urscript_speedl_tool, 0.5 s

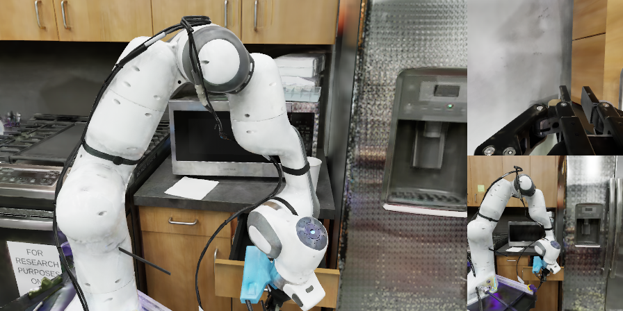R 91 717 804, -19 90 40, 13 -38 92, 20. Camera 608, 0 35 94, 100 0 0

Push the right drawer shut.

speedl(in_tool([-0.007, 0.079, 0.031, -0.04, -0.01, -0.01]), a=5)
rq_move(198)
